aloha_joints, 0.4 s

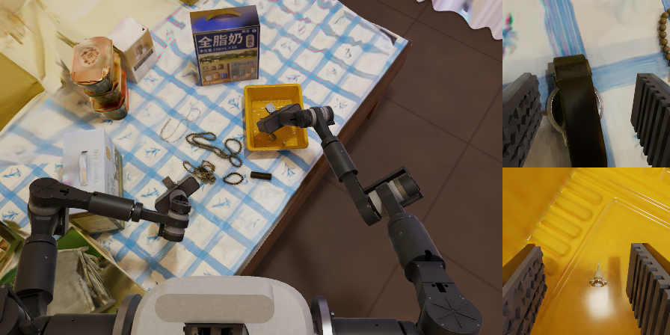R joints -36 89 53 -35 42 48 -19, 782 -99 49, 50 35 -79, 57 -82 0, 36. L joints 21 76 17 -105 -35 95 -142, 495 213 64, 52 24 -82, 62 -77 17, 41. Camera -31 -48 1345, 43 1 -90, 1 -100 0
[0.361, 1.325, 0.304, -1.840, -0.604, 1.654, -2.484, 0.52, -0.633, 1.555, 0.920, -0.617, 0.732, 0.830, -0.336, 0.45]

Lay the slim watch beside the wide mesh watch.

[0.359, 1.328, 0.292, -1.845, -0.612, 1.671, -2.482, 0.55, -0.633, 1.555, 0.920, -0.617, 0.732, 0.830, -0.336, 0.46]
